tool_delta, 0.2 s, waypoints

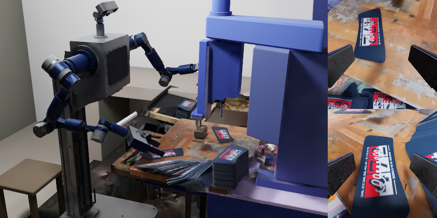R -23 809 1652, 82 53 23, 24 4 -97, 86. L 281 771 2024, 1 70 -71, -100 1 0, 86. Camera 846, 0 34 94, 100 0 0

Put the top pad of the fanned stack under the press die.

R492498498500500501501 L498503504500500500501
